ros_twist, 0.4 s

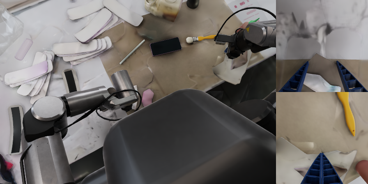R 247 -593 41, 11 -5 -99, 75 -65 12, 0. L 264 12 14, 0 16 -99, 100 2 0, 65. Camera 138 -11 905, 15 -8 -99, -46 -89 0

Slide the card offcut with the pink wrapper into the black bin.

right_twist: {linear: {x: -0.001, y: 0.001, z: -0.035}, angular: {x: 0.00, y: 0.00, z: 0.00}}
right_gripper: {position: 0.000}
left_twist: {linear: {x: 0.002, y: 0.002, z: 0.065}, angular: {x: 0.00, y: 0.00, z: 0.00}}
left_gripper: {position: 0.068}
